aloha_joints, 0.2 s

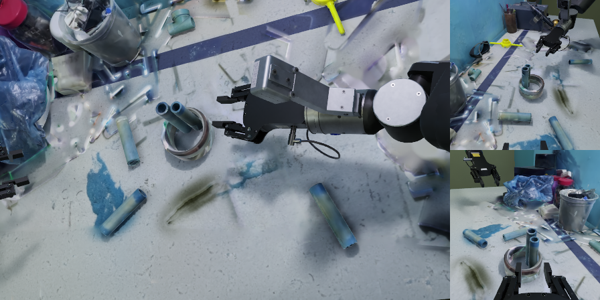R joints 67 59 -119 -92 63 -37 23, 382 -69 111, 29 93 -21, 96 -29 0, 31. L joints 31 77 -11 -97 -45 -4 -63, 348 282 156, 25 -80 -55, -96 -30 0, 45. Camera 126 -244 685, 31 28 -91, -10 -94 -33
[0.539, 1.342, -0.192, -1.696, -0.790, -0.075, -1.094, 0.64, 1.173, 1.031, -2.078, -1.605, 1.106, -0.646, 0.396, 0.44]

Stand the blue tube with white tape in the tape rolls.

[0.232, 1.397, 0.103, -1.674, -0.753, -0.057, -1.128, 0.62, 1.187, 1.215, -2.065, -1.781, 1.037, -0.557, 0.319, 0.49]
